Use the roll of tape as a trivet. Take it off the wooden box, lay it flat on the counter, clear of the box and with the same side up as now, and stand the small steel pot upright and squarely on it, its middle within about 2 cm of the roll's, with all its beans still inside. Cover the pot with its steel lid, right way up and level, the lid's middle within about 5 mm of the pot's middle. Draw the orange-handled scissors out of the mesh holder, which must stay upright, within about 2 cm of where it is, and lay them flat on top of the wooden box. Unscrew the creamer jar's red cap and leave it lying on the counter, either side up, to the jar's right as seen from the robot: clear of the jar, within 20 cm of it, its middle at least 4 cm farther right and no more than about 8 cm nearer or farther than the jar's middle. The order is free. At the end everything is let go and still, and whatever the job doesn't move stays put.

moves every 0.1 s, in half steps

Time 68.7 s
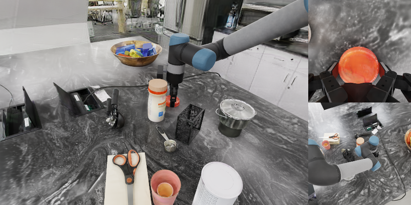C535 R525624429500600500506500600075

R498502500500498500510
R498500500500498500509
R498482500
R500468500
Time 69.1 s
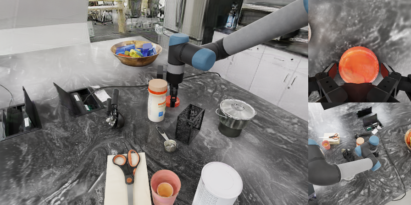C535 R525623429501600500506500600085

R498426500
R498396500
R496366502
R496360502
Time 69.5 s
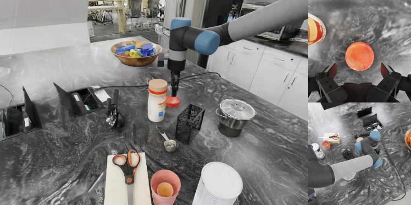C535 R525607429501600499506501600085

R496380502
R496404502
R498448502
R496470502
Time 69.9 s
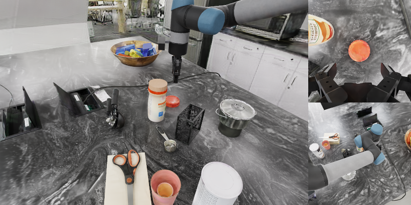C535 R525593429501600500506500600085

R498490500
R498490500
R498492500
R498492500
R498494500
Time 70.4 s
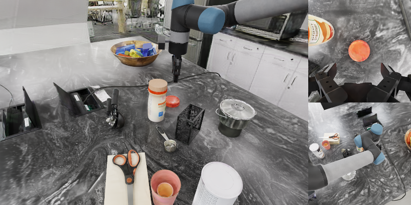C535 R525592429501600500506500600085

R498496500
hold
hold
hold
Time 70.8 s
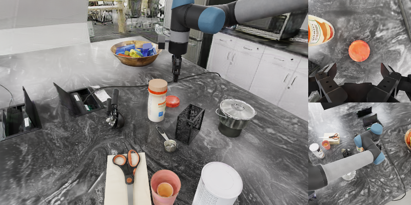C535 R525592429500600500506500600085

hold
hold
hold
hold
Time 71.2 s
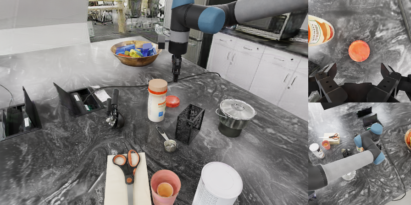C535 R525592429500600500506500600085

hold
hold
hold
hold
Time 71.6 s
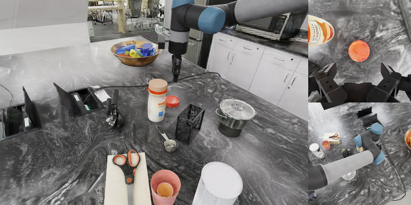C535 R525592429500600500506500600085

done
